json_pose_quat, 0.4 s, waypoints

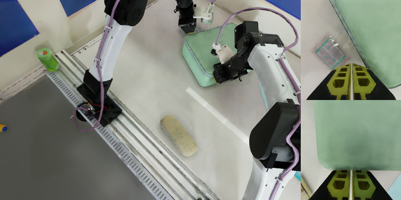R 370 33 77, 8 22 -97, 91 -41 -2, 0. L 478 264 72, 22 -24 -95, -79 -61 -3, 0. Camera -89 -55 692, 31 30 -90, 71 -70 1
{"right": {"position": [0.370, 0.033, 0.077], "rotation": [0.071, -0.835, -0.538, -0.093], "gripper": 0.000}, "left": {"position": [0.478, 0.264, 0.072], "rotation": [0.061, 0.883, -0.439, 0.153], "gripper": 0.000}}

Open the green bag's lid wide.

{"right": {"position": [0.388, 0.076, 0.173], "rotation": [0.172, -0.804, -0.513, -0.248]}, "left": {"position": [0.484, 0.282, 0.067], "rotation": [0.084, 0.880, -0.444, 0.145]}}
